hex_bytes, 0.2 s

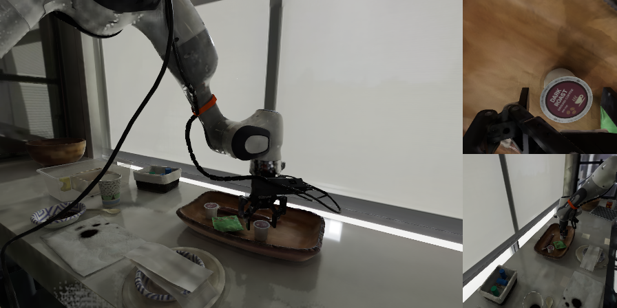R 101 360 624, 0 100 0, -98 0 -19, 77. Camera 407, 1 21 98, 100 -3 0

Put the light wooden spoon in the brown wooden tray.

7B888A6CB8087ED7A31D3
